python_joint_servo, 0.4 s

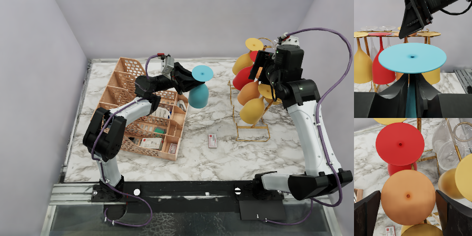R joints 10 74 91 -45 16 14, 362 -281 359, 87 -13 -48, -19 -98 -9, 76. L joints -29 105 68 77 55 -35, 335 -44 355, 1 -93 36, -100 0 2, 11. Camera -167 46 973, 48 0 -88, -1 -100 0
right.servo_j([0.169, 1.297, 1.585, -0.787, 0.284, 0.244])
right.gripper.move(0.076)
left.servo_j([-0.499, 1.829, 1.181, 1.340, 0.952, -0.610])
left.gripper.move(0.011)

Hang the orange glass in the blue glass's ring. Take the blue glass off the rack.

right.servo_j([0.165, 1.285, 1.566, -0.768, 0.275, 0.234])
right.gripper.move(0.035)
left.gripper.move(0.000)
